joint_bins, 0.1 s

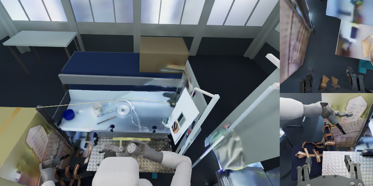R joints 50 24 -69 -118 51 43 15, 244 193 197, -5 90 -44, 100 6 0, 71. L joints 6 44 -11 -57 -33 32 -19, 375 621 -165, 56 13 -82, 24 -97 1, 71. Camera -57 -58 1140, 69 -1 -72, 1 -100 2

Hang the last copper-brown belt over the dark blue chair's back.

128 128 128 128 128 128 128 254 144 132 113 108 123 137 128 254
